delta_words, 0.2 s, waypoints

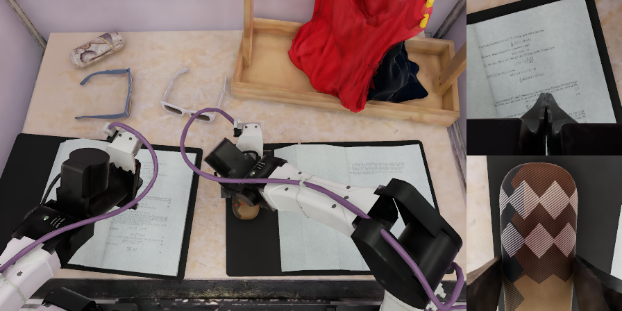R 6 803 292, -4 85 52, 100 3 3, 61. L -222 718 272, 27 66 70, 94 0 -35, 0. Camera 841, -3 91 42, 100 3 0

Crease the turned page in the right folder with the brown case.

R right 7 down 3 near 2 tipaway 1 cw 1 tipright 2 close 41 L right 0 tipaway 0
